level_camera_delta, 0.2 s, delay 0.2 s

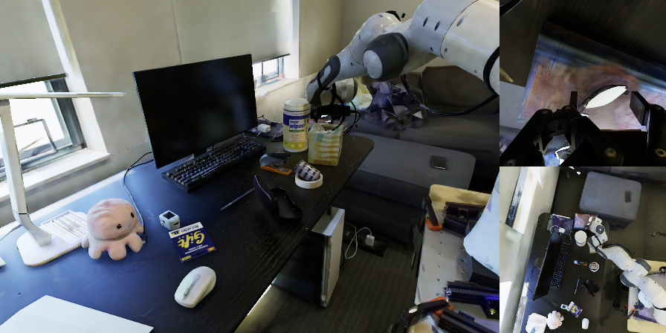R 318 448 1287, 0 88 47, -99 -6 11, 64. Camera 521, -3 45 89, 100 6 0

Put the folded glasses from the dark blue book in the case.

R499504508500500501457
